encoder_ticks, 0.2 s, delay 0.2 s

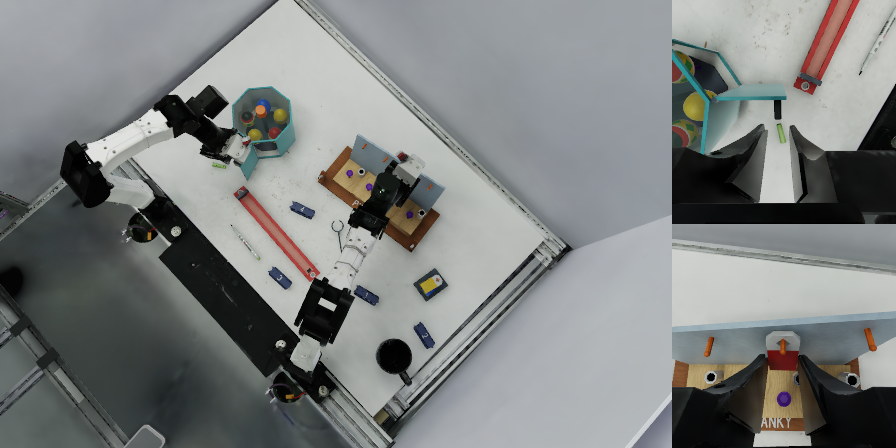R joints 19 114 84 -1 10 7, 538 -140 145, 86 12 -50, 13 -99 -2, 29. L joints -4 76 62 -61 32 61, 248 229 149, 17 -53 -83, -94 -34 3, 25. Camera 116 -321 1487, 15 16 -98, 72 -70 0
2267,3347,3002,2037,2165,2131,29,2007,2917,2752,1350,2413,2746,25

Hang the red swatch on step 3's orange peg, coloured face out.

2274,3330,2871,2273,2181,2097,0,2007,2917,2752,1350,2413,2746,26
